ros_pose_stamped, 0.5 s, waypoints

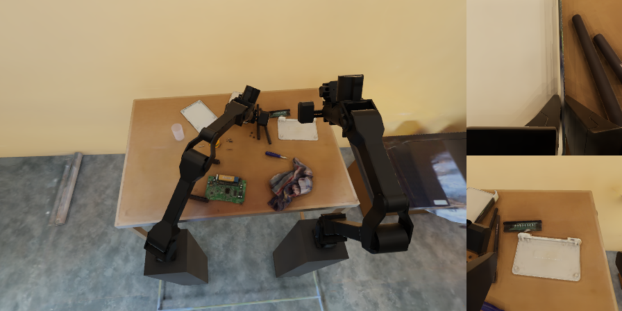R 351 -268 277, 76 -1 -64, 0 -100 1, 86. L 541 -68 22, 57 -23 -79, -37 -93 1, 1. Camera -156 46 886, 50 -3 -87, -8 -100 -1
right_pose: {position: {x: 0.3512, y: -0.2682, z: 0.2767}, orientation: {x: 0.907, y: 0.004, z: 0.422, w: 0.006}}
right_gripper: {position: 0.0860}
left_pose: {position: {x: 0.5407, y: -0.0683, z: 0.0220}, orientation: {x: 0.929, y: -0.176, z: 0.320, w: 0.064}}
left_gripper: {position: 0.0007}

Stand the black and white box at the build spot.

right_pose: {position: {x: 0.3513, y: -0.2682, z: 0.2770}, orientation: {x: 0.907, y: 0.004, z: 0.422, w: 0.006}}
left_pose: {position: {x: 0.4958, y: -0.0244, z: 0.1100}, orientation: {x: 0.929, y: -0.245, z: 0.275, w: 0.016}}
left_gripper: {position: 0.0000}
